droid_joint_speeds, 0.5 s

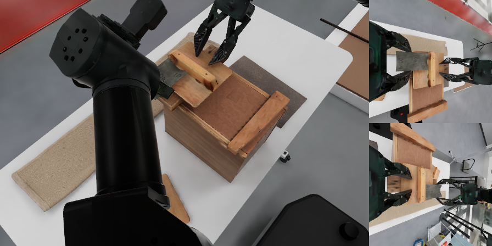R joints -64 -31 51 -86 -12 39 72, 550 -24 246, 3 68 -74, 100 1 6, 38. L joints -84 37 -75 -76 22 33 -71, 581 110 242, 5 -51 -86, -100 -1 -5, 64. Camera 234 389 780, 36 -38 -85, -73 -68 0

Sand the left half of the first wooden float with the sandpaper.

[0.00, 0.00, 0.00, 0.00, 0.00, 0.00, 0.00, 0.60, 0.02, 0.12, 0.03, -0.48, -0.11, 0.39, 0.02, 0.45]
